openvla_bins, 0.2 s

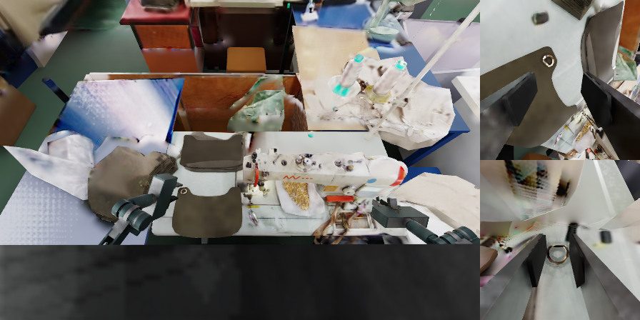R 590 184 884, -1 -25 97, 100 0 1, 25. L -254 124 829, 22 -1 98, 36 -93 -9, 50. Base. Camera 886, 0 -48 -88

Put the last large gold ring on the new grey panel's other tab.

124 127 108 129 128 128 70 128 128 128 128 128 128 159 128 128 128
